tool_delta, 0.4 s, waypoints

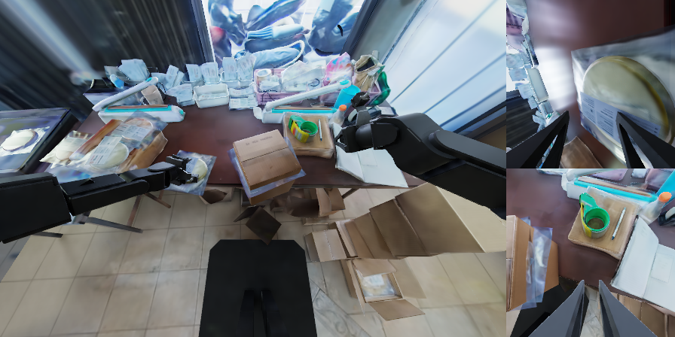R 267 357 306, -15 82 55, 97 0 26, 19. L -281 551 329, 23 69 69, -21 72 -66, 62. Base. Camera 596, 0 87 50, 100 0 0

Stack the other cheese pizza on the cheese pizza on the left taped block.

R500500500500500500501 L501510491499498499501
